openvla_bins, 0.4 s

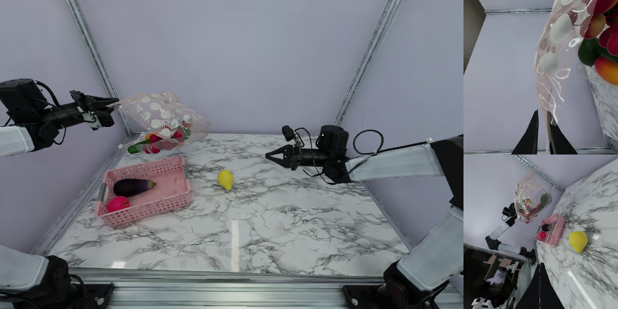R 125 4 572, -98 -4 18, 15 37 92, 0. L -365 -161 543, 69 -45 56, -3 76 65, 15. Camera 574, 2 -76 -65

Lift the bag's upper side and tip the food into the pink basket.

128 128 128 128 128 128 0 121 133 117 127 128 127 0
